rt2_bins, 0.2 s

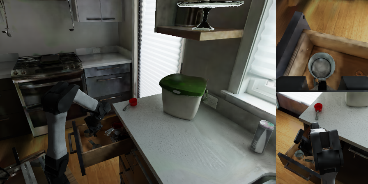R 266 189 -77, -8 61 -79, 99 0 -10, 15. Camera -56 -581 603, 61 66 -44, 74 -67 1

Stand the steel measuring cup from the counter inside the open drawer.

0 128 128 117 128 127 129 255
